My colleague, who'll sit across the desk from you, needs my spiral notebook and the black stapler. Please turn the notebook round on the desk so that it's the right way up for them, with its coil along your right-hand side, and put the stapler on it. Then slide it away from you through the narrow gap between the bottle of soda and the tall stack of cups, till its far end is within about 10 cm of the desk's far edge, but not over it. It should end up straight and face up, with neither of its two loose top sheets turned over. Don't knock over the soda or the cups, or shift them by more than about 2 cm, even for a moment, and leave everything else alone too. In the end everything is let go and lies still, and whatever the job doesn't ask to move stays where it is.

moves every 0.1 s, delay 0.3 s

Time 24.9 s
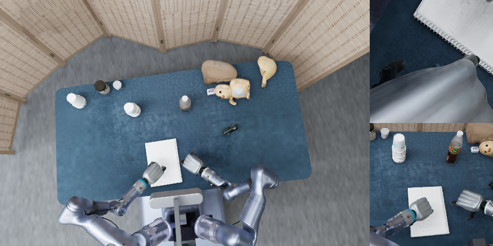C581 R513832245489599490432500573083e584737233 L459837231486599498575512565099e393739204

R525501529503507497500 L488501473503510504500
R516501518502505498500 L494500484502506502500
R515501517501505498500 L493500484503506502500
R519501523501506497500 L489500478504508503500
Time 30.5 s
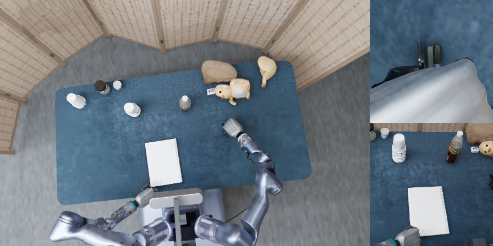C581 R571847296500600501452499588035e591747227 L446842205476596518591515538099e386740191

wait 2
R500488499
R500475499
R490463500
R478460497501499500490
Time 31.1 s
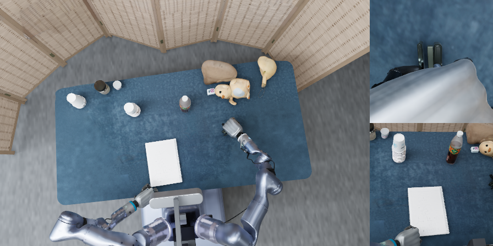C581 R571847295500600500452500588035e592745227 L446842205476596518591515538099e386740191

R468475492
R469489493501499501490
R469498489
R469496491501500501490
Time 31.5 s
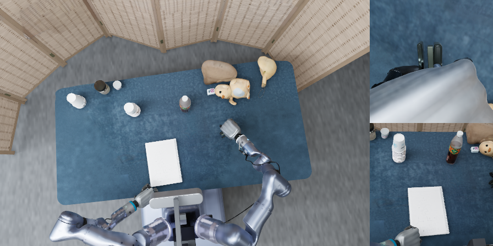C581 R564836292501600500450501587035e594733227 L446842205476596518591515538099e386740191

R468496491501500501490
R468497491500500502490
R468497490500499502490
R467496490
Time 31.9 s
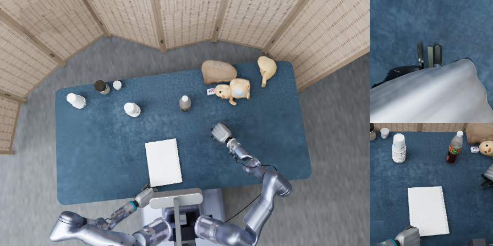C581 R552835287501600500448501586035e593731228 L446842205476596518591515538099e386740191

R468497491
R468498490500500501490
R468498490500499501490
R468498490
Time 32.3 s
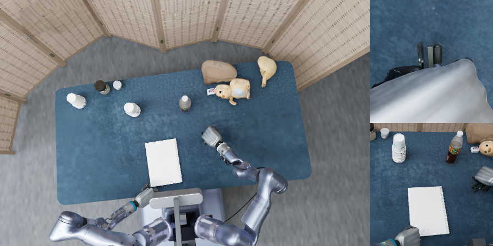C581 R538834281501600500446500584035e588731231 L446842205476596518591515538099e386740191

R469498491501499500490
R468498490
R469498490501499501490
R469498490
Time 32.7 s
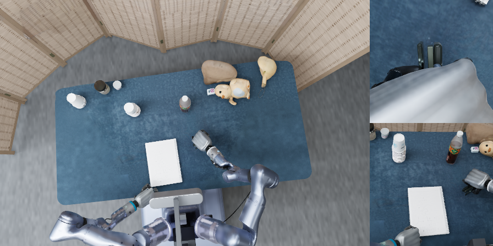C581 R525834276500600499445501583035e580732235 L446842205476596518591515538099e386740191

R468498491501499500490
R467498491
R468498490501499501490
R467498490
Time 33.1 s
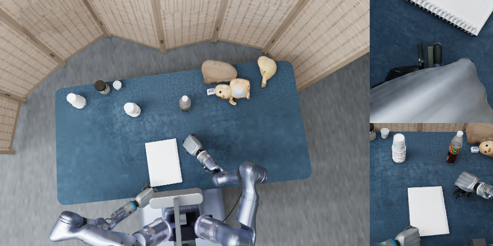C581 R512834270500600500443500582035e571734238 L446842205476596518591515538099e386740191

R468498490500499500490
R468497490500498500490
R468497492
R468498492502499501490
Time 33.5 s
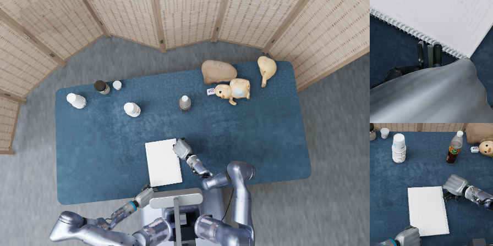C581 R498834264500600499441501581035e559737240 L446842205476596518591515538099e386740191

R468499491
R468499491501499500490
R469498491
R482498497
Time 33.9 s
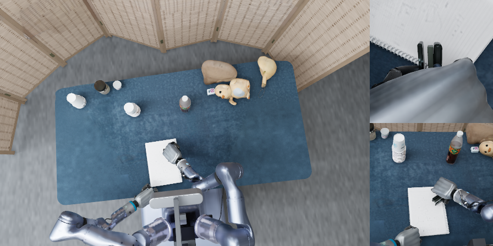C581 R485834259500600499439500579035e548739240 L446842205476596518591515538099e386740191

R490507500
R493514502
R493515499
R494511501
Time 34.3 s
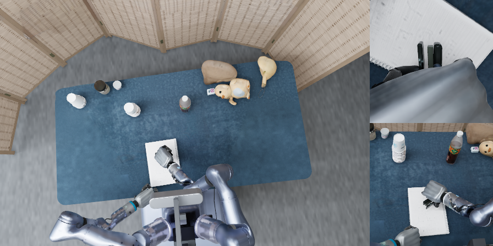C581 R475835255500600499438501578035e539741238 L446842205476596518591515538099e386740191

R495508502
R496506502
R496505502501499500490
R498503503
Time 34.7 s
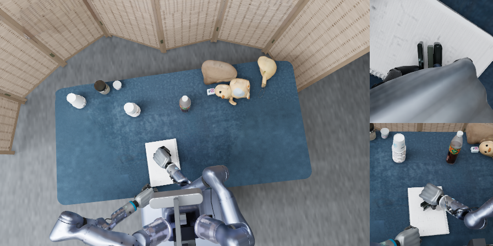C581 R473841254500600499438501578035e537746237 L446842205476596518591515538099e386740191

R499503504
R500505504
R501504504
R501502504
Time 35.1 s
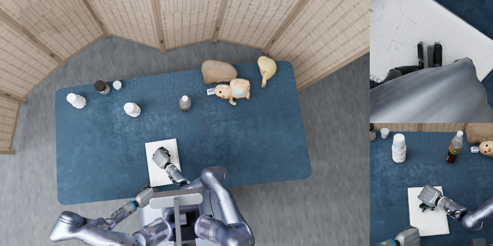C581 R472843253500600500437501577035e536749236 L446842205476596518591515538099e386740191

R500501505
R500500504
R501500503
R501500503
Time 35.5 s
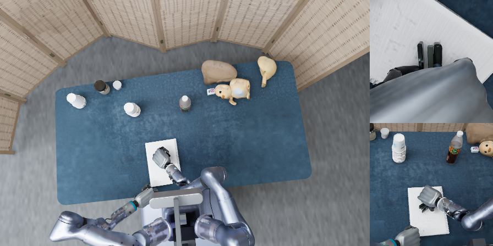C581 R472845253500600500437500577035e535750236 L446842205476596518591515538099e386740191

R501500503
R501500503
R501500503
R501500502
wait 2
R501500501500501500535
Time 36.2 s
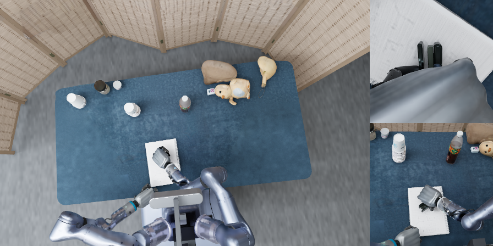C581 R471845254500600500437500578035e535750235 L446842205476596518591515538099e386740191

R501500501500501500535
R500485500500500500526
R499471499500499501506
R505468493501495500508 L501500500
R514475483501490498507
R511485485500491498505
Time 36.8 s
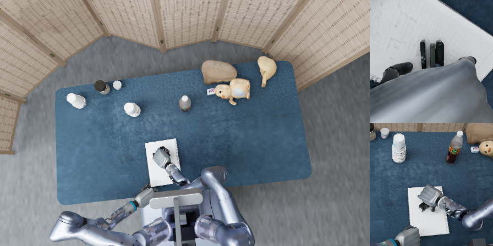C581 R472842254501600500437501578060e536747236 L446842205476596518591515538099e386740191

R515495485501490498509
R520501478501486497509
R517503479500488497506
R516501481501488498510
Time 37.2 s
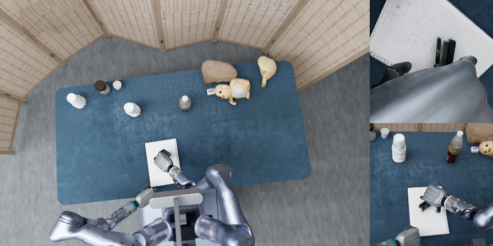C581 R477834249503600501429501570066e541739239 L447842205476596518591515538099e386740191

R520501476501486498510
R517502479500489498506
R517501480501488498509
R520501476502485497509
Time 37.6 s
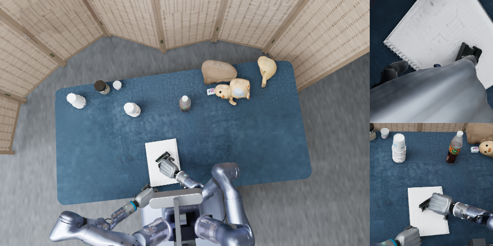C581 R485835240506600503417504556076e547738240 L447842205477596518591515538099e386740191

R517502479500488497505
R516502480500489498509
R519502478501487498509
R517502478500488497506
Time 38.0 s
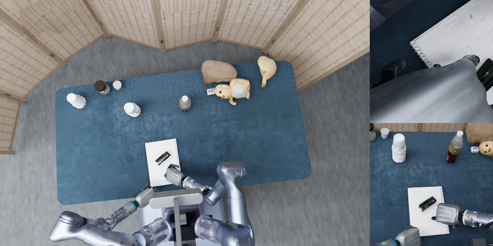C581 R493836231510599506408507540084e552737241 L447842205477596518591515538099e386740191

R510504483500493498506
R506507485500496500506
R504507485500497500500
R503505489500497500500
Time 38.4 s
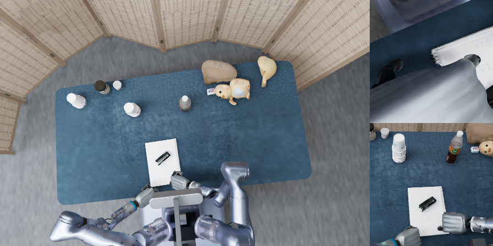C581 R500837223512599508404510525091e556737241 L447842205477596518591515538099e386740191

R502504490
R501504492500498500500
R500503494
R501502495
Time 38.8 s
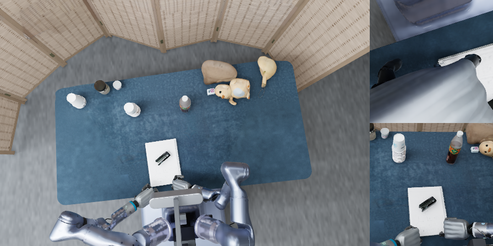C581 R502840218512599509403510521093e556741240 L447842205477596518591515538099e386740191

R501502495500499500500
R501502494
R500501495500498500500
R499500497
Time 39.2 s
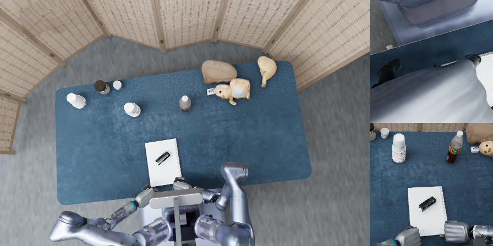C581 R503841216513599509403511519093e557743240 L447842205477596518591515538099e386740191

hold
hold
hold
R500506499 L501507499
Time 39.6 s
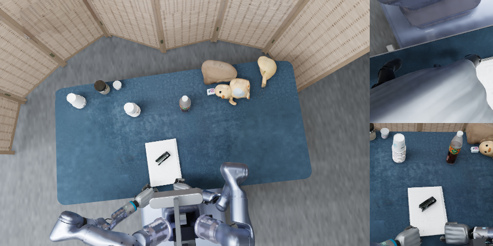C581 R503842214513599509402511518093e556744240 L447842205477596518591515538099e386741191

R501514498 L502514498
R502511501500501500500 L500510503
R500503506500502500500 L499503509500499501500
R498499509500503500500 L499500511501498501500
R498499510500504500500 L499500510
